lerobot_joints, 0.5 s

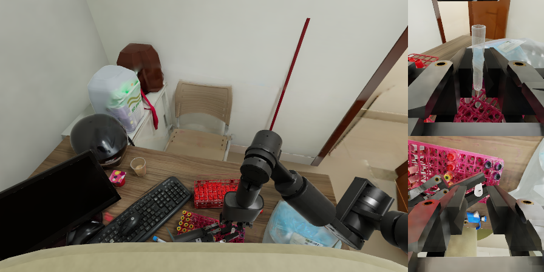R joints -54 95 40 -99 27 123 67, 339 -102 206, 3 0 -100, -8 -100 0, 22. L joints -79 -85 159 -80 -14 -9 25, 339 -104 141, 37 -91 -18, -93 -36 -4, 10. Torso joints 293. Base. Camera 120 -2 865, 68 0 -73, 0 -100 1
{"right_j1.pos": -53.9, "right_j2.pos": 95.4, "right_j3.pos": 39.7, "right_j4.pos": -99.2, "right_j5.pos": 27.4, "right_j6.pos": 123.0, "right_j7.pos": 66.9, "right_grip.pos": 28, "left_j1.pos": -79.0, "left_j2.pos": -84.8, "left_j3.pos": 159.1, "left_j4.pos": -79.7, "left_j5.pos": -14.5, "left_j6.pos": -9.3, "left_j7.pos": 24.7, "left_grip.pos": 13, "t1.pos": 292.9, "forward.pos": 0.0, "left.pos": 0.0, "turn_left.pos": 0.0}

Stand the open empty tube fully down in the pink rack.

{"right_j1.pos": -55.8, "right_j2.pos": 93.9, "right_j3.pos": 38.4, "right_j4.pos": -98.3, "right_j5.pos": 26.3, "right_j6.pos": 119.5, "right_j7.pos": 66.2, "right_grip.pos": 30, "left_j1.pos": -79.0, "left_j2.pos": -84.8, "left_j3.pos": 159.1, "left_j4.pos": -79.7, "left_j5.pos": -14.5, "left_j6.pos": -9.3, "left_j7.pos": 24.7, "left_grip.pos": 0, "t1.pos": 292.9, "forward.pos": 0.0, "left.pos": 0.0, "turn_left.pos": 0.0}
